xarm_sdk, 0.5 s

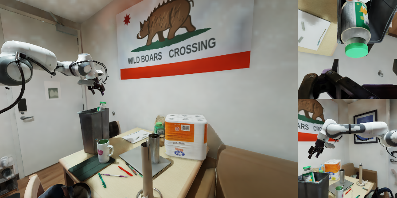R 717 394 497, 38 30 -87, -44 89 11, 88. Camera 230 -627 566, 74 66 -11, 66 -75 -2
arm.set_servo_cartesian([717.3, 393.6, 496.5, 172.6, 28.3, -157.2])
arm.set_gripper_position(850)

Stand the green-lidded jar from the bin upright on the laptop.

arm.set_servo_cartesian([746.4, 408.0, 452.8, 172.2, 34.7, -158.1])
arm.set_gripper_position(746)
